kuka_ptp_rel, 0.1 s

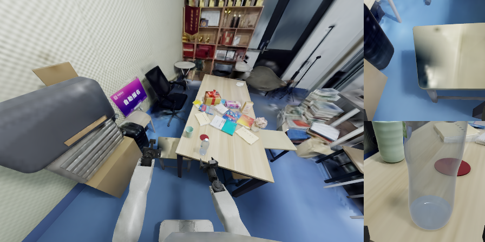R joints 18 -3 8 90 -1 7 -3, 520 -146 90, 98 10 -19, 11 -99 0, 89. L joints -7 9 -1 -98 0 41 1, 587 278 129, 77 5 -64, -4 -99 -13, 89. Torso joints -170. Base. Camera 156 59 875, 71 -1 -70, 0 -100 1

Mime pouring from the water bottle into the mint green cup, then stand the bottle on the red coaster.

R: PTP_REL {A1 -1.32, A2 0.00, A3 -0.05, A4 -1.32, A5 -0.20, A6 0.00, A7 0.00}
L: GRIP(89.1)
